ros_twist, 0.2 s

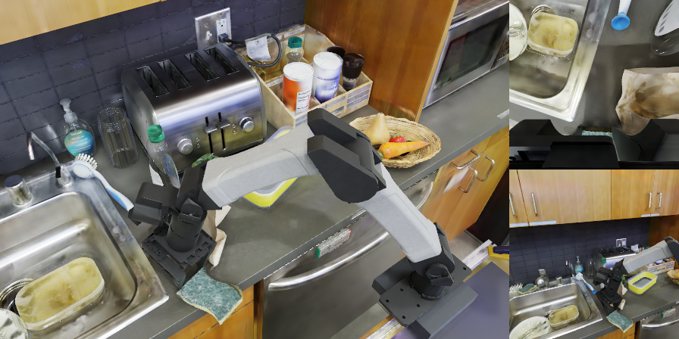R 294 363 23, 25 17 -95, 31 -95 -9, 58. Camera -169 530 799, 58 -41 -71, -58 -82 0

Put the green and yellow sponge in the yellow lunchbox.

twist: {linear: {x: -0.042, y: -0.002, z: 0.059}, angular: {x: 0.16, y: 0.12, z: -0.26}}
gripper: {position: 0.058}
